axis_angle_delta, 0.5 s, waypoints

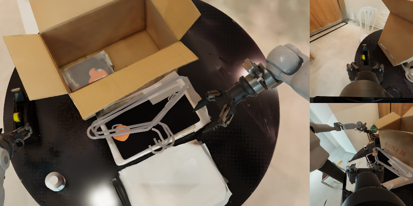R 410 -249 220, -1 86 -51, 92 -19 -35, 88. L 709 280 122, 62 -17 -77, -27 -96 0, 89. Camera 142 51 1294, 33 -18 -93, -47 -88 0

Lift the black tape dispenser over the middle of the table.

right position: 0.0 0.0 0.0; rotation: -0.37 -0.90 0.25 0.1; gripper: 8.9
left position: 4.6 -1.9 -6.6; rotation: -0.01 0.13 0.99 1.4; gripper: 8.9
